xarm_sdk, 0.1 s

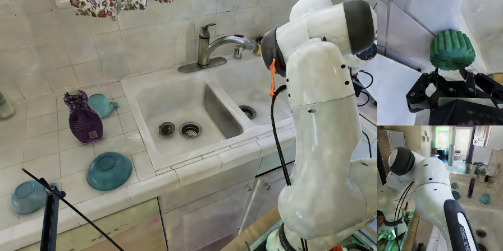R 354 -666 40, 36 -57 -74, 85 53 0, 68. Camera -20 378 659, 58 -41 -71, -58 -81 0
arm.set_servo_cartesian([353.6, -666.4, 40.0, 179.8, 42.5, 122.2])
arm.set_gripper_position(661)

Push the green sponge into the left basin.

arm.set_servo_cartesian([302.1, -633.7, 20.7, 179.8, 37.1, 122.4])
arm.set_gripper_position(657)
